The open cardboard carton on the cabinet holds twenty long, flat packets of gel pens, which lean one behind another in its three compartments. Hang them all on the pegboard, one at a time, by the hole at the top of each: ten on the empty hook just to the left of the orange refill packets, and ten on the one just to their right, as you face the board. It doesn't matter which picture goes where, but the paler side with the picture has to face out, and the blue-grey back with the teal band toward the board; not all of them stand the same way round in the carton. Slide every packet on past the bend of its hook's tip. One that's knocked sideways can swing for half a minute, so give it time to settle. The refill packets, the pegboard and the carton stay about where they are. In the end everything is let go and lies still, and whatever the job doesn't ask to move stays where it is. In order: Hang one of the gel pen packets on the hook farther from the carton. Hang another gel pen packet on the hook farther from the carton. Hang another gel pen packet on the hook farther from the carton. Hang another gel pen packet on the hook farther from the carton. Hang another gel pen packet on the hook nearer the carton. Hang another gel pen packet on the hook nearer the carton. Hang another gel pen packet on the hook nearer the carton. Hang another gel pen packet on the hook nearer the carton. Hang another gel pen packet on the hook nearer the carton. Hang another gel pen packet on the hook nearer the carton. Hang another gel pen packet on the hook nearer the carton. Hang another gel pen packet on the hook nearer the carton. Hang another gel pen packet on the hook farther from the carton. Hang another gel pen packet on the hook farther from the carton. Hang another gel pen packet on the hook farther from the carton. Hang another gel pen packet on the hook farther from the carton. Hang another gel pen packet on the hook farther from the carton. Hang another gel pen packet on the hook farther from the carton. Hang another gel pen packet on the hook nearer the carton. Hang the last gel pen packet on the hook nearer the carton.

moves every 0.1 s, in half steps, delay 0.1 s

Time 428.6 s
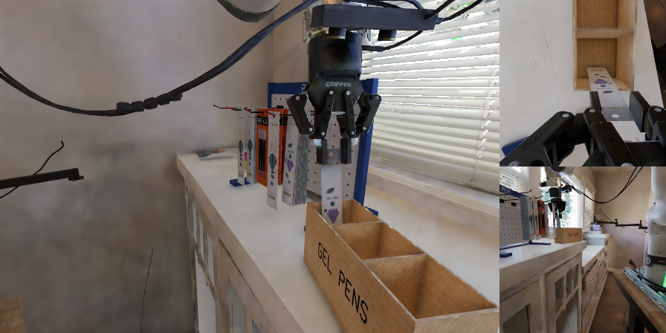C515 R531524350503598483401500484033e418444319

R502500501500500500486
R502500501500500500486
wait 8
R503488499
R502474497
R502426501
R497384505
R494398503
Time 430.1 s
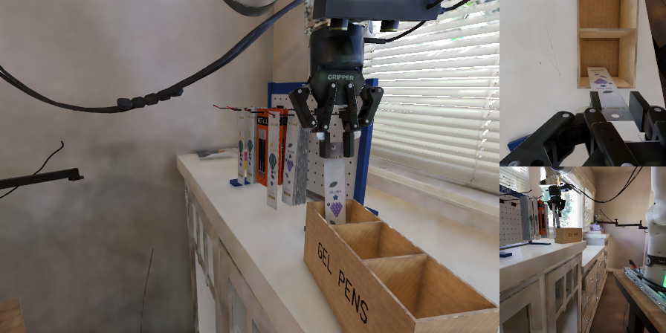C515 R532517351504598483401502485033e418444319

R492428502
R489468498
R489492496499498506490
R490500494499498506490
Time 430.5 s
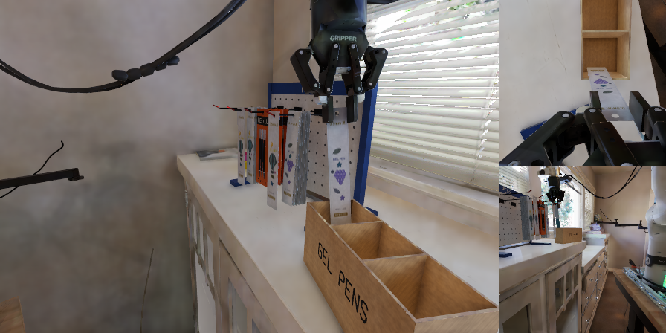C515 R533508352505598483401503485033e417444319

R491500495499498506490
R493498496
R497498498
hold
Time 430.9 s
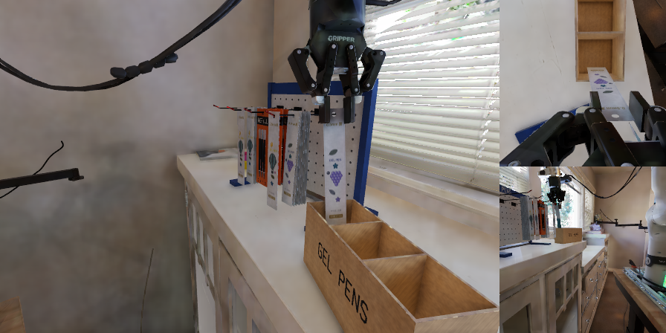C515 R531509351503598482401500485033e417444319

hold
hold
hold
R500456507
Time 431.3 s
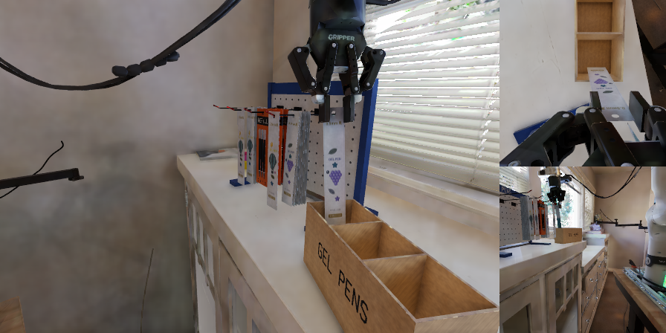C515 R531508351503598482401500484033e418444319

R498410511
R474400508502510497490
R449412508503520495490
R442444504503524495490
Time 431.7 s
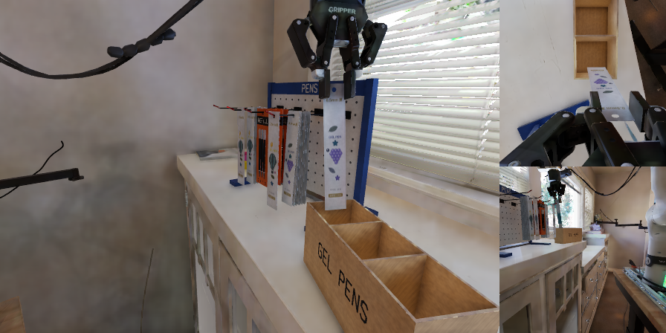C515 R529497351503598482401500487033e417444319

R422468499503532495490
R408482495502540492490
R418496494501534494490
R419508497503538495490
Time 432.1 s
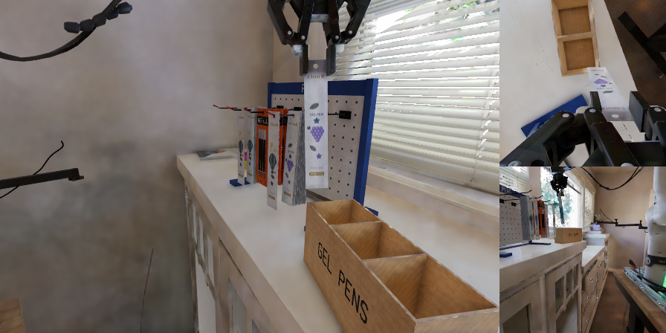C515 R521491352502599483400502502033e412442316

R421520500504544493490
R426532508506550494490
R429538514508554493490
R436542523511554493490
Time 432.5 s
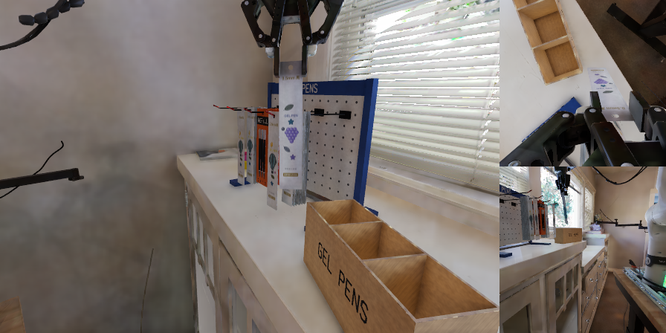C515 R512493352499599484403503524033e406440313

R440544528514556492490
R441546530515556490490
R441546530515556490490
R441546530515556490490
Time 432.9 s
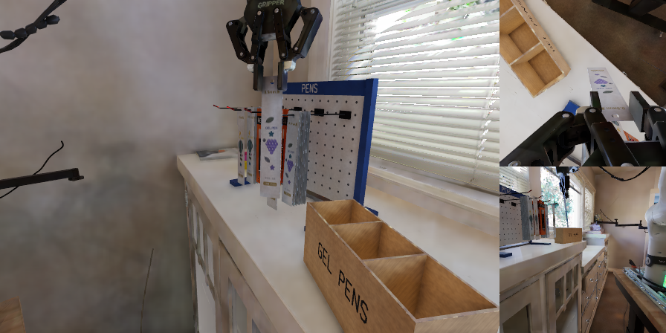C515 R506499356497599488413504549033e401440310

R442544531514556492490
R447544532514556492490
R451544532514558492490
R466542538514556492490
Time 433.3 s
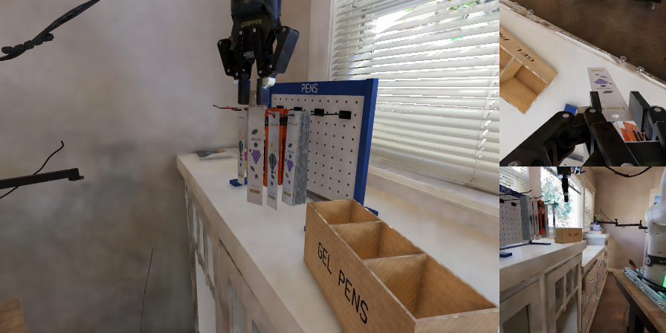C515 R500504361497600493428503570033e397439308

R480540539514552492490
R488532532511540493490
R499522525508526493490
R506514517507518495490
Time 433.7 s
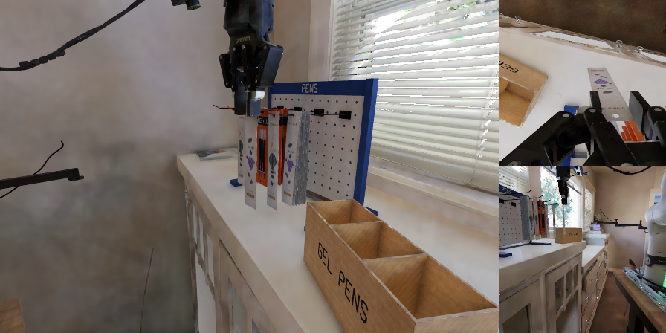C515 R499508366498600497443501582033e396439308

R512510516505512496490
R514512515504510498490
R517510519504508498490
R520508521504508498490
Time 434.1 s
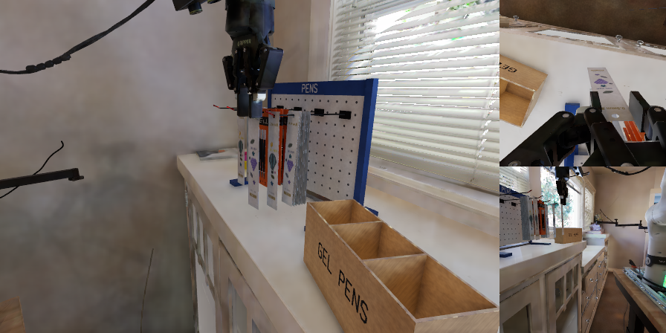C515 R500508367499600498445501584033e397439308

R522506522504508498490
R518506520504508498490
R514506515504508498490
R509506512504506498490
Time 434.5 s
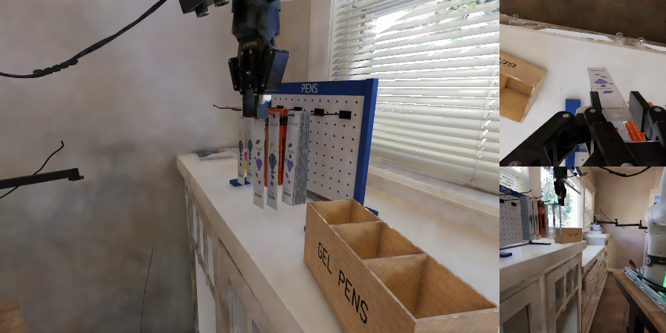C515 R502508368499600498446501584033e398439310

R506504510505506499490
R503504511505506499490
R500504507504506498490
R500504504
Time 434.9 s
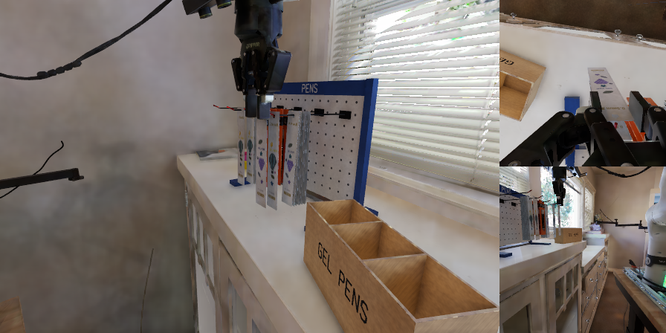C515 R503508369500600499448500585033e399439310

R497504501
R496506500
R497506498
R497504498
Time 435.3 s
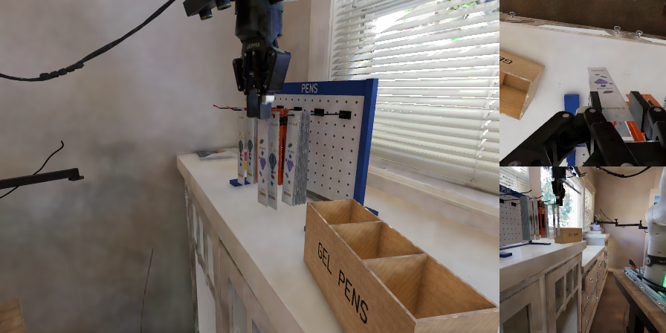C515 R503509370500600500449500586033e399439310

R497500498
R497498498
R497498498
R497498498
R497498498
R497496498
R498498499
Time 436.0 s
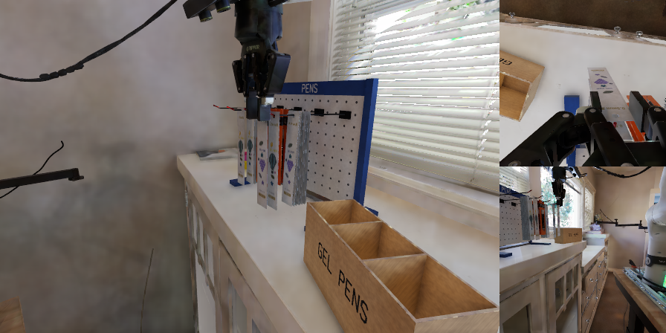C515 R503509370500600500449500586033e399439310

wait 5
R505500503
R510500506
R516500509
R517500510
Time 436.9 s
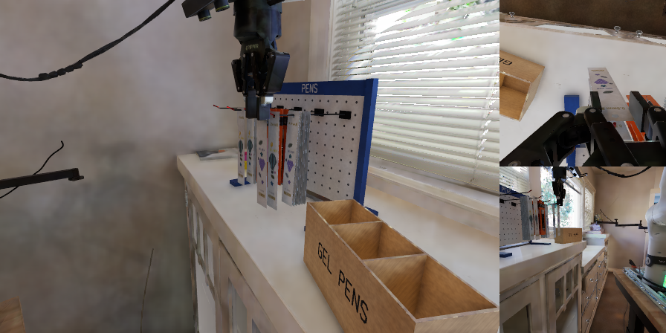C515 R503509370501600500449500586033e398439310

R516500509
R516500509
R514500508
R514498508
R514498508
R514498508
R512500507
